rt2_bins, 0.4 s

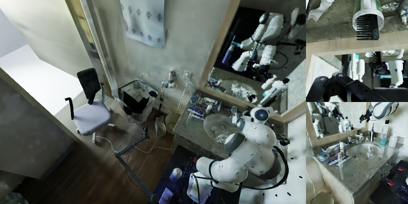R 616 -133 256, 69 -16 -70, 22 98 0, 87. Camera -342 254 1229, 51 31 -80, 52 -86 0

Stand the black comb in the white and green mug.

0 128 128 128 128 128 128 0
